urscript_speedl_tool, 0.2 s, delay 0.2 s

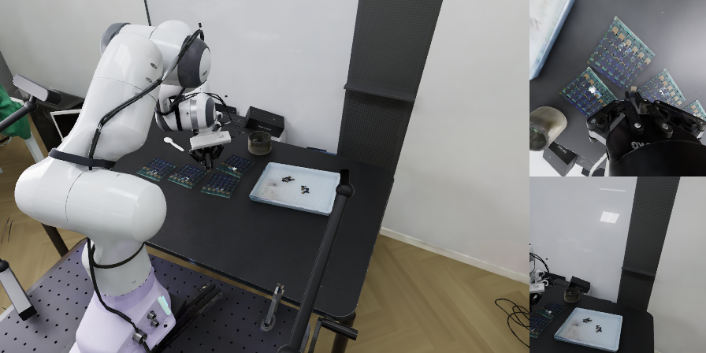R -226 818 1078, 1 100 0, -94 0 -33, 17. Camera 862, -1 63 78, 100 1 0

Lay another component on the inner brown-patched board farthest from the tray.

speedl(in_tool([-0.063, 0.282, 0.008, 0.00, -0.01, 0.83]), a=5)
rq_move(255)
